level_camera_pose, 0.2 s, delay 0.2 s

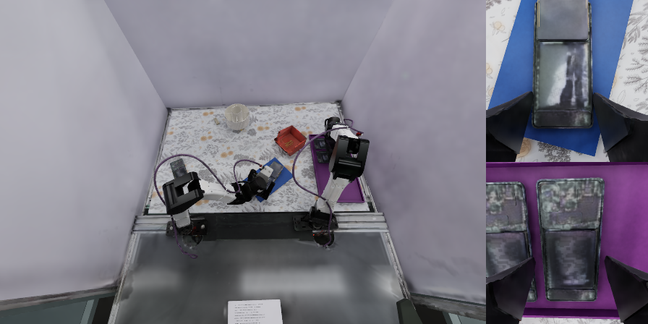R 430 919 540, 52 85 1, -2 2 -100, 87. L 44 924 375, 49 60 64, 79 0 -61, 76. Camera 952, -5 87 48, 100 6 0
R607730385552585501498502400087 L511731344549560564579500439076

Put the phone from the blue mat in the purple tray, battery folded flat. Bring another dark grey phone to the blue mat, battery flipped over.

R607732383552586498498499400087 L509734343548561564580501440057
